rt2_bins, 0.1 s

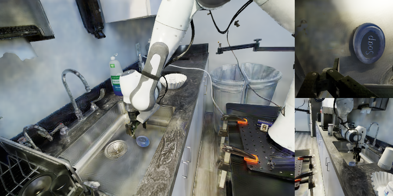R 615 22 -97, 1 0 -100, 27 96 0, 87. Camera 286 526 430, 39 -79 -47, -92 -37 -14

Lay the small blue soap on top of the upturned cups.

0 128 129 121 128 128 129 0
